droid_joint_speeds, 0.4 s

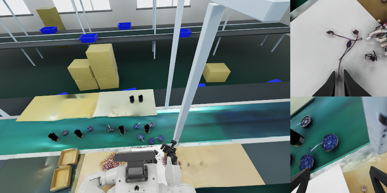R joints 25 2 -6 130 -43 -47 -29, 443 -244 103, 78 1 -62, -32 -86 -41, 89. L joints 24 29 -76 -115 74 42 -58, 356 -108 14, 45 -33 -83, -61 -79 -2, 13. Camera -47 -53 1291, 70 -1 -71, -4 -100 -4

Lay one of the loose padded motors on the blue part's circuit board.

[0.00, 0.00, 0.00, 0.00, 0.00, 0.00, 0.00, 0.01, 0.04, 0.01, -0.04, 0.00, 0.03, -0.04, 0.00, 1.00]
